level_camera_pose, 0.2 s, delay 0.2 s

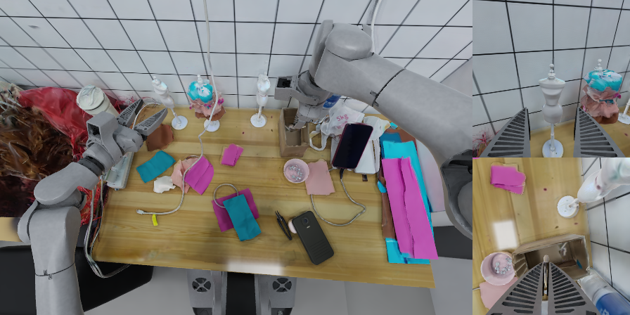R 180 644 350, 1 100 5, 24 -5 97, 6. L -278 582 381, 35 34 87, 93 0 -37, 78. Base. Camera 788, -3 94 34, 100 3 0
R545661337501600505524495597006 L430646345535534587593500463078 B500500500

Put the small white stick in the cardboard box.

R546668339501600505525495597001 L430646345535534587593500463080
